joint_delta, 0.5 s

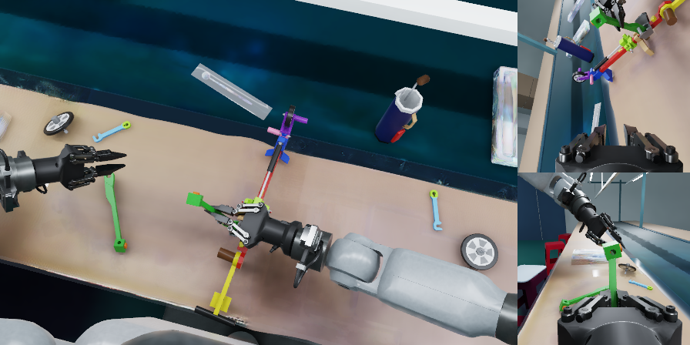R joints -2 38 -82 113 48 19 -4, 300 116 166, 13 97 -21, 99 -13 1, 10. L joints -6 13 74 -109 11 -36 3, 354 323 176, 49 -69 -53, -64 13 -76, 27. Camera 136 -28 1060, 28 7 -96, 24 -97 0

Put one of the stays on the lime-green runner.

R493499523491671474480490 L491471546543885615258498
